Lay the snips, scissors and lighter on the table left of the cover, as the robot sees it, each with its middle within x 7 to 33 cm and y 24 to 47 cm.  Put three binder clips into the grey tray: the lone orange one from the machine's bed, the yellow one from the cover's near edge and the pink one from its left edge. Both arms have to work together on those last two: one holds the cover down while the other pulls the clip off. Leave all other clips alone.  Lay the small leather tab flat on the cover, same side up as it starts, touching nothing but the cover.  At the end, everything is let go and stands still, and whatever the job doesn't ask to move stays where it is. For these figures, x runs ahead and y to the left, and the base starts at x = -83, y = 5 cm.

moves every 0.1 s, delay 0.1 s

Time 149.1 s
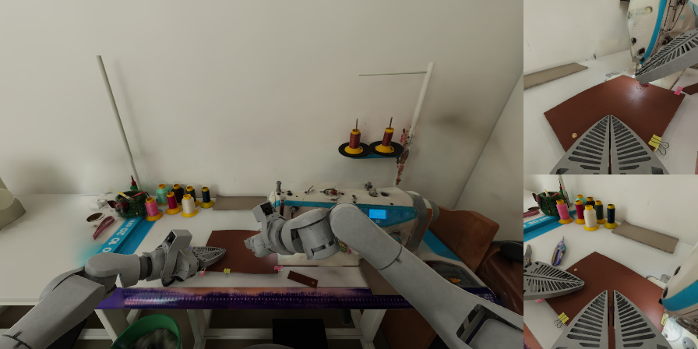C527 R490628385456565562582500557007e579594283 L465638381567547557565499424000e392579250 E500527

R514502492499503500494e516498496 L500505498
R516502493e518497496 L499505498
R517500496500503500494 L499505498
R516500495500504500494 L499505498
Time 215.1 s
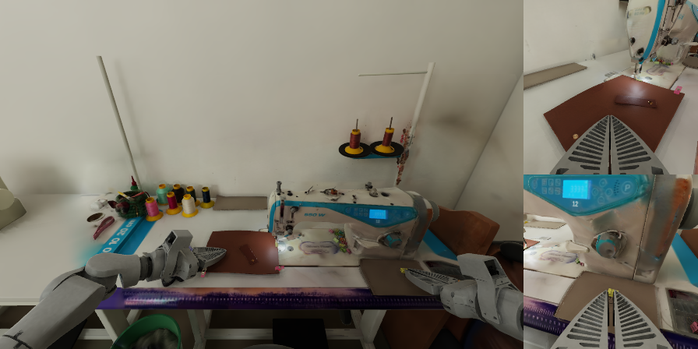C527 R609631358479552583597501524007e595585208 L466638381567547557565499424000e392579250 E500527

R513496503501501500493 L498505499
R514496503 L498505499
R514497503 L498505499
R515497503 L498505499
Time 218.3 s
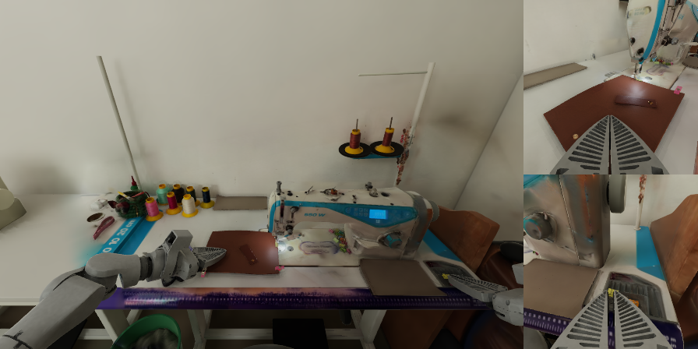C527 R642638358481551584598501521007e603585218 L466638381567547557565499424000e392579250 E500527

R499502502 L498505499
R499503502 L498505499
R499503502 L498505499
R499503502 L498505499
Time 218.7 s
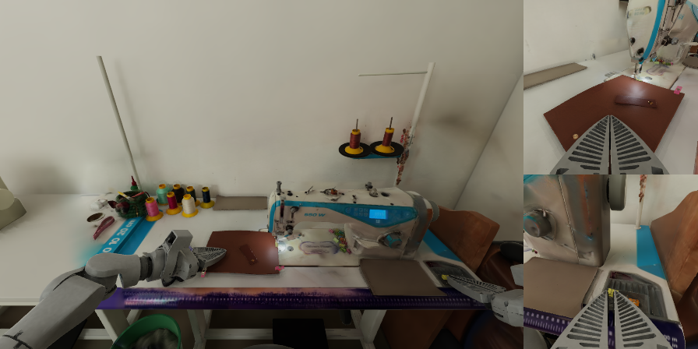C527 R642640358481551584598501521007e603585218 L466638381567547557565499424000e392579250 E500527

R499504502 L498505499
R499504502 L498505499
R499503501 L498505499
R499502501 L498505499
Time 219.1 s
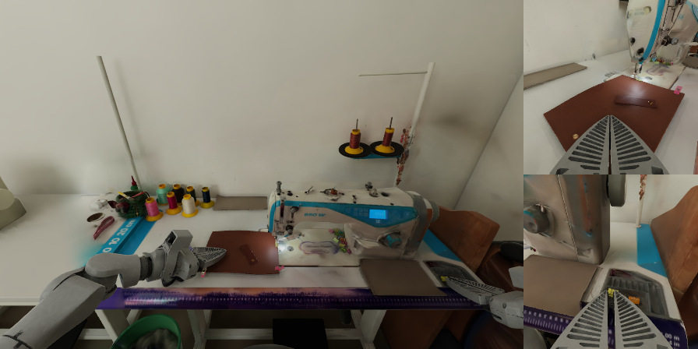C527 R642642358481551584598501521007e603586219 L466638381567547557565499424000e392579250 E500527

R499501502 L498505499
R498501502 L498505499
R498500501 L498505499
L498505499
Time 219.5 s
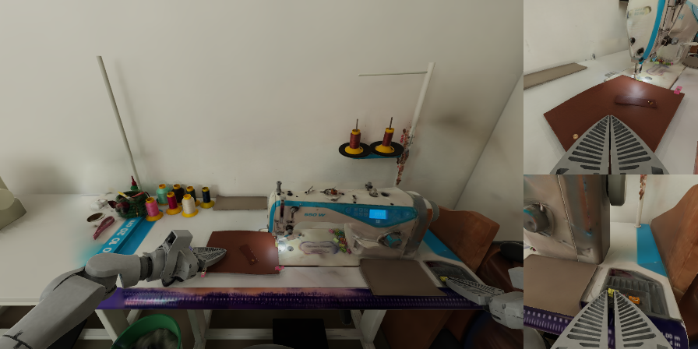C527 R642642358481551584598501521007e602586219 L466638381567547557565499424000e392579250 E500527

L498505499
L498505499
L498505499
L498505499
L498505499
L498505499
L498505499
L498505499
L498505499
R500501500500500500514 L498505499
R500501500500500500508 L498505499
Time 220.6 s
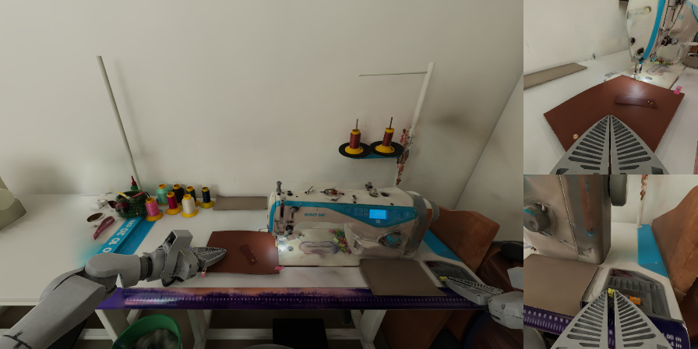C527 R641642359481551584598501522011e602586219 L466638381567547557565499424000e392579250 E500527

R501500500499500500506 L498505499
L498505499
L498505499
L498505499
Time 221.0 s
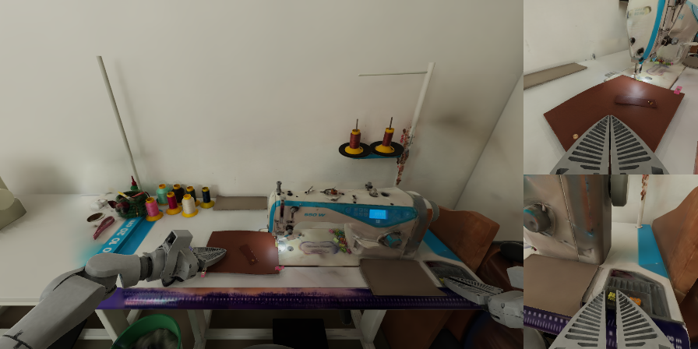C527 R641642359481551584598500522014e603586219 L466638381567547557565499424000e392579250 E500527

R501495500 L498500499
R501489500 L498494499
R500484500 L499490499
R499485500 L500486501
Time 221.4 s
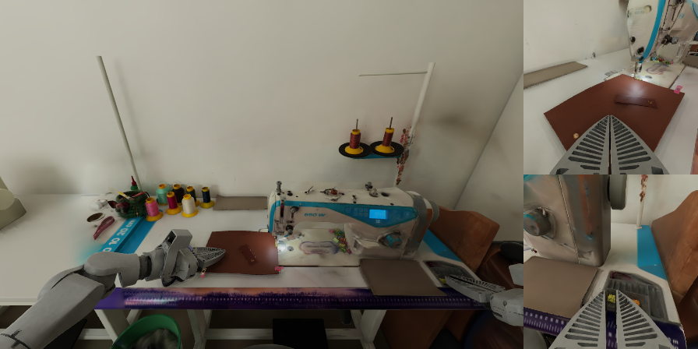C527 R642638359481552584598501522014e603585218 L465637380567549556565499424000e392578249 E500527

R500486499500500500540 L501484501
R501485499500500500540 L500483500
R500485498500500500528 L500482499
R500489499500500500510 L500487499
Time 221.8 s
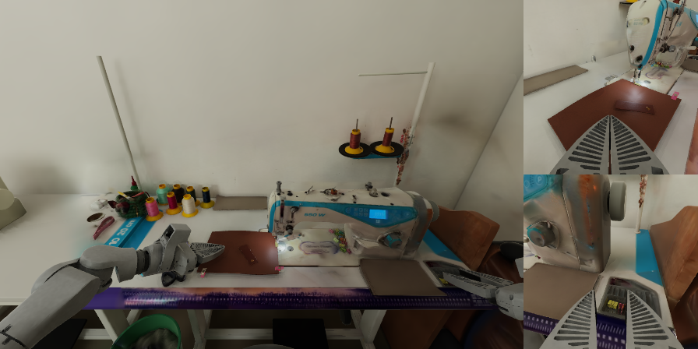C527 R642632358481552584598501522055e604583217 L465632380567549556565499424000e390577248 E500527

R500491497500500500505 L500490495500500499540
R501490496 L498490491500500499540
R500489495 L498490488500500499540
R500489495 L498491487500500500526
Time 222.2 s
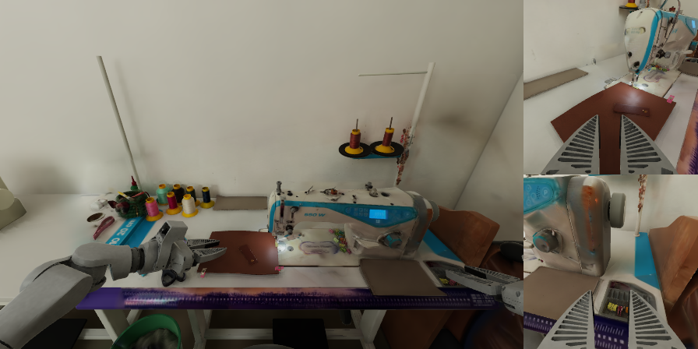C527 R642628357481552584598500522059e605582216 L464628377567549557565499424043e389575245 E500527

R500493496 L499494491500500500516
R501493495 L499495491500500499506
R501490494 L498493489
R501488493 L498492486
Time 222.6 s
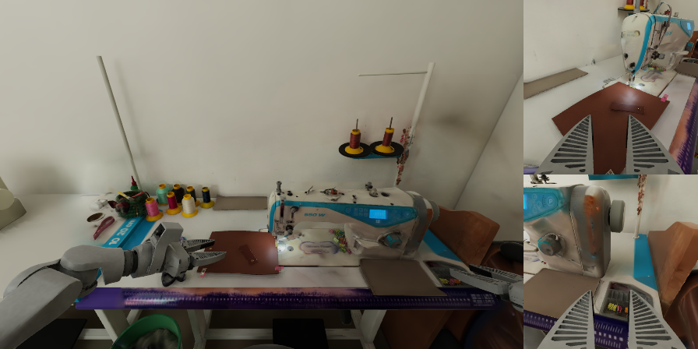C527 R643625355481552584598500522059e605581214 L462626373566549557566499424058e388574241 E500527

R501489493 L499492485
R501490493 L499493485
R500490494 L500493486
R500491494 L500494487
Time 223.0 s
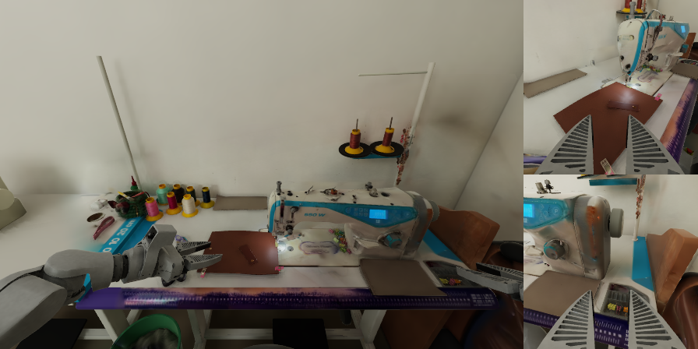C527 R643621352481552584598500522059e606580212 L460624368566549557566499425058e387572236 E500527

R500494496 L501495490
R500497498 L501495491
L501494492
L501494491
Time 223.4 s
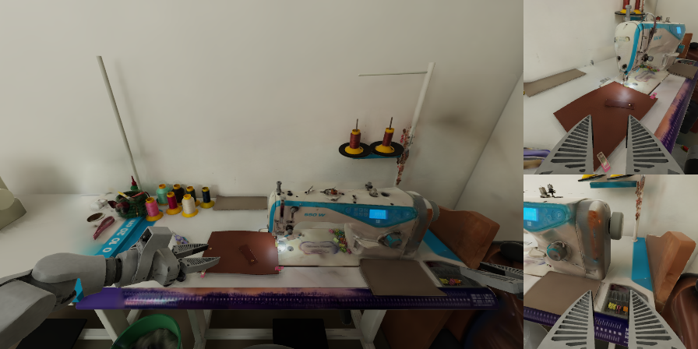C527 R643619351481552584598501522059e606579212 L459623365566549557566499424058e387570232 E500527

L501495491
L501495492
L501495493
L502494494
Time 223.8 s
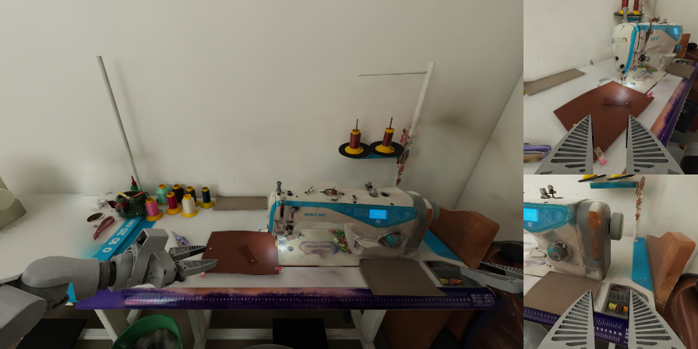C527 R643619351481552584598501522059e606579211 L459622362566549557566499425058e387569229 E500527

L502495495
L502495495
L501495495
L502494495
